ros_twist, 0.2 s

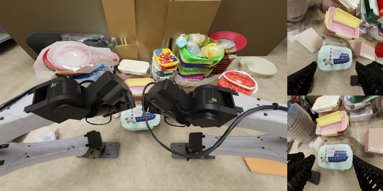R 159 -40 194, 65 32 -69, 6 -93 -37, 93. L 151 95 194, 57 -22 -79, 13 -92 36, 93. Camera -86 1 553, 62 1 -78, 1 -100 -1

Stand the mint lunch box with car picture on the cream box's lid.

right_twist: {linear: {x: -0.012, y: -0.003, z: -0.048}, angular: {x: 0.00, y: 0.00, z: 0.01}}
right_gripper: {position: 0.094}
left_twist: {linear: {x: -0.011, y: -0.001, z: -0.043}, angular: {x: 0.00, y: 0.01, z: 0.01}}
left_gripper: {position: 0.094}
